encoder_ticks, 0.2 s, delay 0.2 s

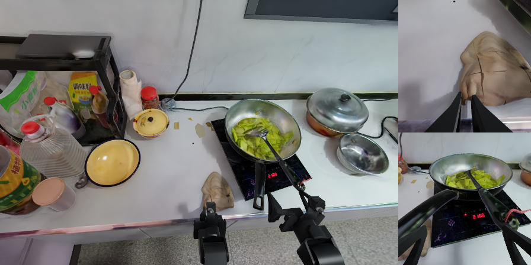R joints 1 6 -1 -113 -6 -1 42, 448 -227 189, 94 1 -34, 1 -100 0, 99. L joints 11 3 -44 79 7 42 -36, 452 -5 28, 80 -3 -60, -3 -100 1, 12. Camera 312 88 736, 56 -11 -82, -8 -99 8
2062,2118,2036,760,1977,2034,2527,99,2178,2081,1545,2947,2130,2522,1643,12

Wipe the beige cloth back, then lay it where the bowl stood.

2062,2118,2036,760,1977,2034,2527,99,2264,2083,1575,2846,2206,2474,1677,0
